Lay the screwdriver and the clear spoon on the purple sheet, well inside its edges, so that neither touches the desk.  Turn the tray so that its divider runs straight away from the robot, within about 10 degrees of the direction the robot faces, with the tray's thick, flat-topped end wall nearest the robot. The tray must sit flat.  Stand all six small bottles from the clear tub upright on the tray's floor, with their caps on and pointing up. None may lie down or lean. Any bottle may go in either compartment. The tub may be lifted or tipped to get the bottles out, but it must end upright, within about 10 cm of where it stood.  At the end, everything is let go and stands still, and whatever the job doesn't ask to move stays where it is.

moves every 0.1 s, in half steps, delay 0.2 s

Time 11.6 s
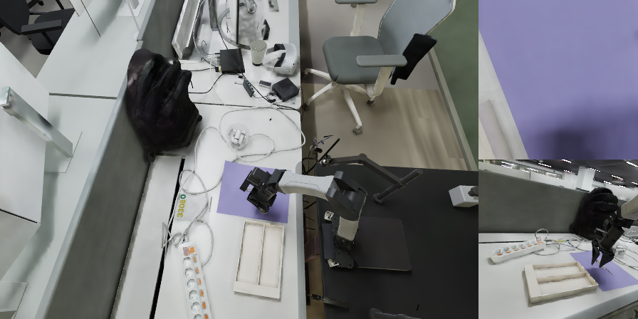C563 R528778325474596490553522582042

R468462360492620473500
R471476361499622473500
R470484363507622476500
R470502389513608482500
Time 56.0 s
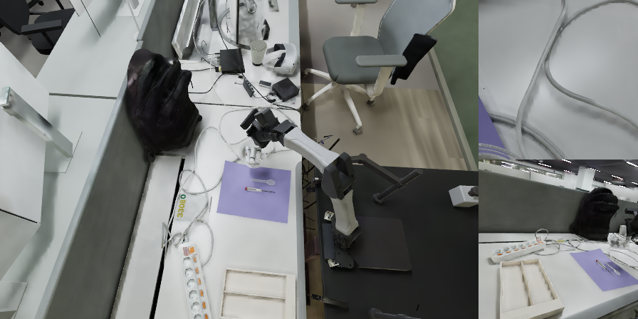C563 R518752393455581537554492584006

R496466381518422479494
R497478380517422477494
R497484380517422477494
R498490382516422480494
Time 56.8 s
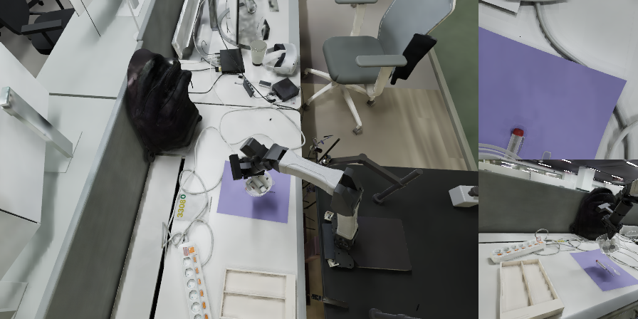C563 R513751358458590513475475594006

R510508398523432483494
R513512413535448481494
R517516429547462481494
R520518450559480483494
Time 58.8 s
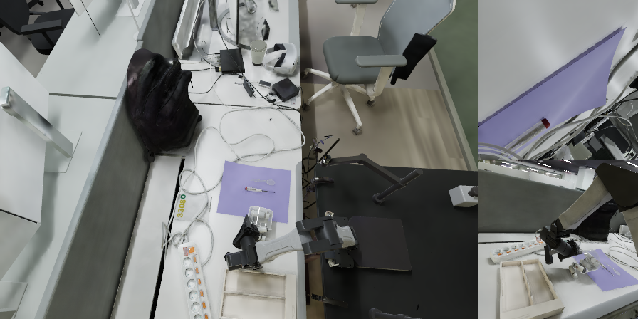C563 R509770318478553582420442516006

R507466501537500496494
R508466502534500495494
R505466502532498496494
R506468503530498497494
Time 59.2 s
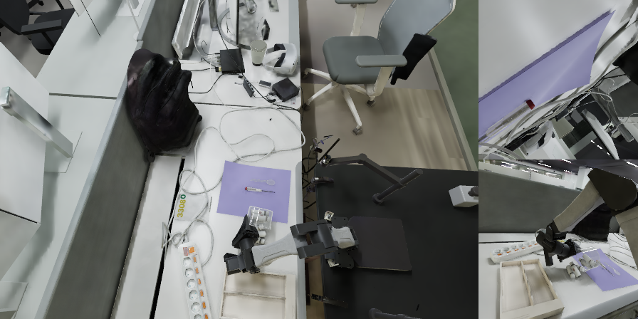C563 R509767318479541589420441509006

R506470503528498493494
R507474505526498493494
R508478507525498491494
R510480510524498489494
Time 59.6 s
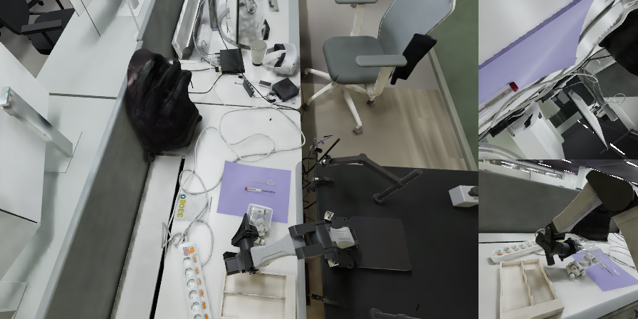C563 R508763319479532593420440503006

R510482513523498487494
R512486518522500486494
R517490523520500482494
R522492531520502482494
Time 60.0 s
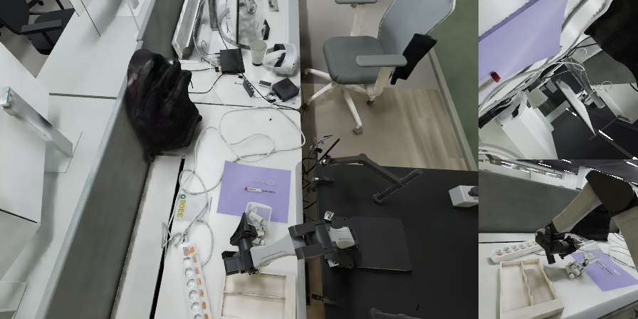C563 R507759319477524594422438497006

R528492537520502478494
R530488541519502476494
R529480543517502472494
R529472543516502471494
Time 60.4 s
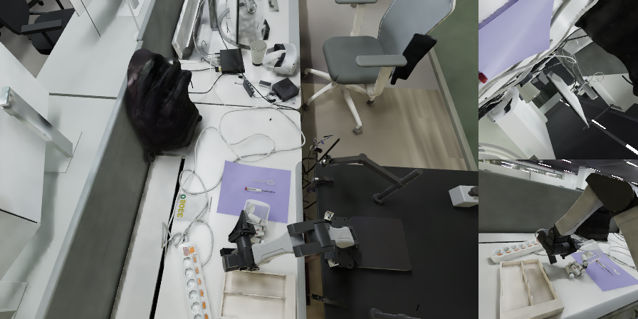C563 R506760322477518595424436494006

R527470544514502472494
R527476544513500470494
R528482546512500468494
R528488542509500463494
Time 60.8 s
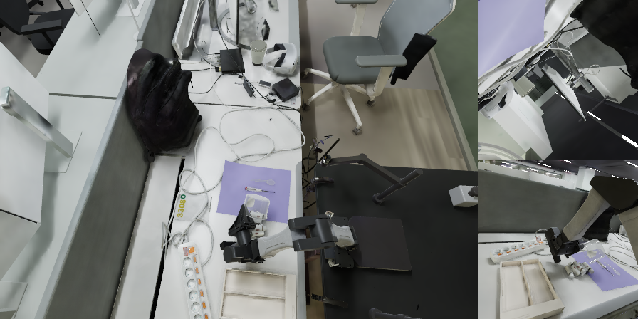C563 R506758328477514596426434491006

R523492537507500464494
R520496528503498473494
R520498519502498478494
R520502512501498481494
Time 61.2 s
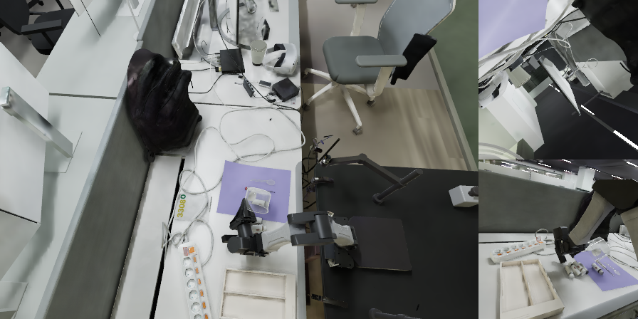C563 R506756334478511597421439490006

R521500509499500487494
R521500509499500489494
R521500509499500494494
R521496509
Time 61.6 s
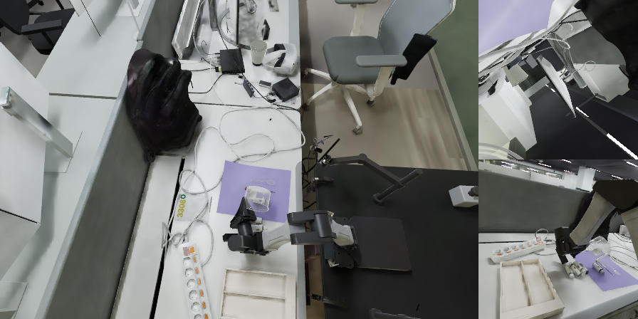C563 R506757334479512597418444489006

R518496508
R512498505
R505500502
hold
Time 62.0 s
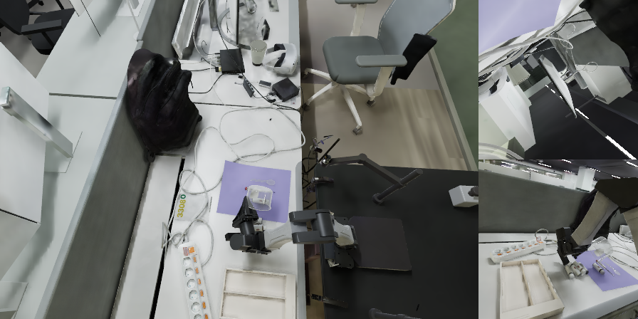C563 R508756335479513597417445489006

hold
hold
hold
hold
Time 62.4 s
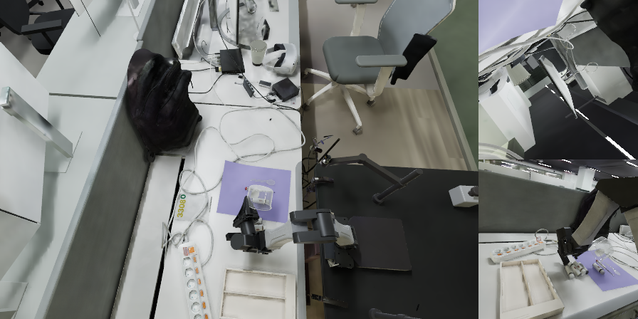C563 R509756336479513597417445489006

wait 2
R500498504497500499494
R502498508
R502494524485500506494
R502492540474500510494
R500488566451502523494
R492480580433504535494
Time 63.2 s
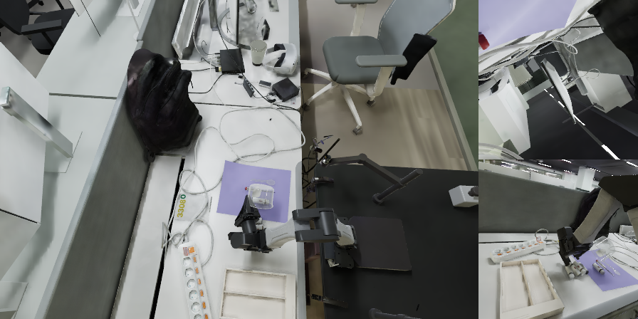C563 R511757338480518596412453491006

R483478592412506547494
R473480595398506555494
R468488595391506556494
R464496591389506555494
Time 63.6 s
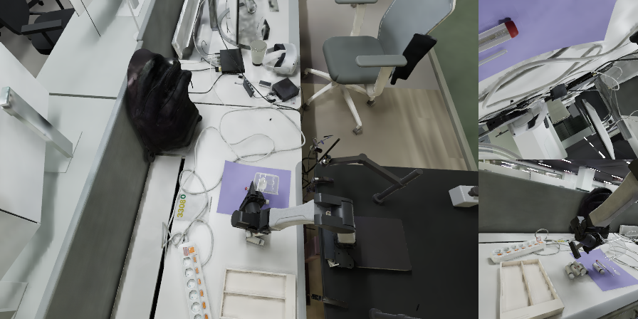C563 R516755350486543589412454509006

R456500586406516561494
R450500583422528569494
R446514580441546572494
R453534581451562568494
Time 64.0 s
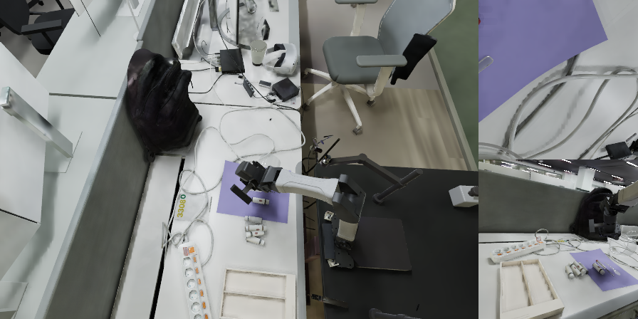C563 R518749371479580556431447549006

R464544584457574567494
R469538593460582568494
R474534601464586571494
R473532609466588574494
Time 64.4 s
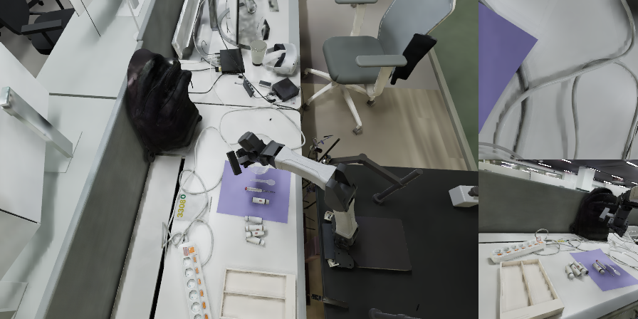C563 R514749387466581547471443577006

R475540608467586576494
R475550608465586577494
R474560606463582578494
R474566606464582579494
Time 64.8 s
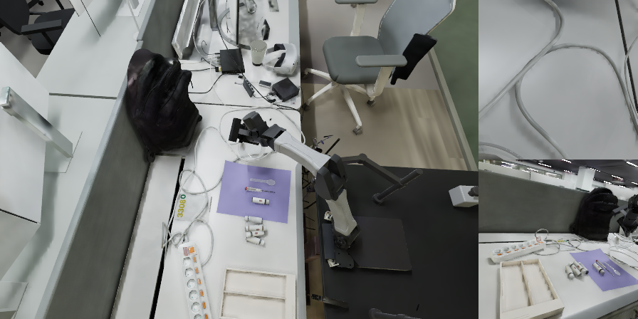C563 R513749406460574554529454584006

R473574600466574574494
R474580592468566570494
R467590573473548554494
R466598553478534539494
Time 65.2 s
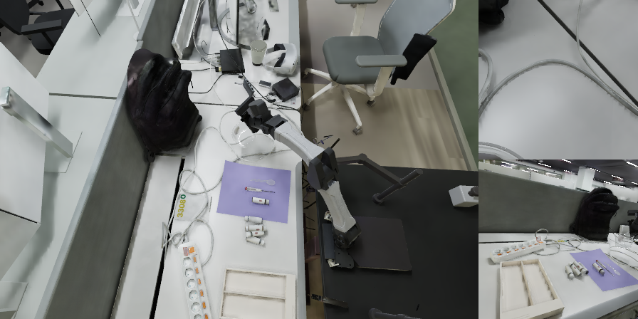C563 R512756425457565563573483567006

R464600534486520524494
R464598522490510515494
R473586513493504508494
R476574511497502506494
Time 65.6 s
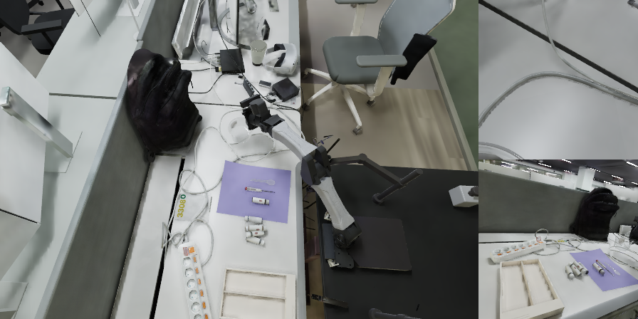C563 R509767434458563565585502553006

R482562505
R487562501
R491566496494500501494
R494574490489500497494
